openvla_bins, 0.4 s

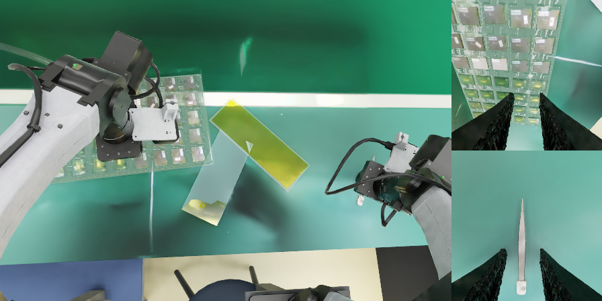R 308 67 756, 0 -1 100, 91 41 0, 44. L -182 -19 641, -10 21 97, 16 97 -19, 35. Camera 712, 12 -26 -96

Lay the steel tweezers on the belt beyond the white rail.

128 128 128 127 128 127 0 124 125 124 128 129 128 94
